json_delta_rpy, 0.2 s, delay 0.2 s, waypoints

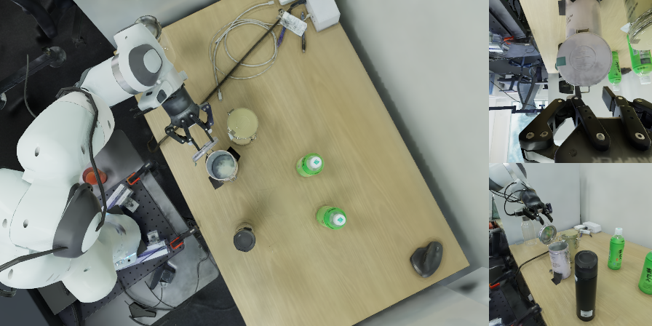R 388 56 260, -3 -83 -55, 100 -6 4, 39. Camera 399 -127 1361, 4 6 -100, 81 -58 0

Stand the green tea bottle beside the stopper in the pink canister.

{"arm": {"position": {"x": 17.1, "y": -25.8, "z": 52.6}, "rotation": {"roll": 6.6, "pitch": 0.2, "yaw": 8.4}}}
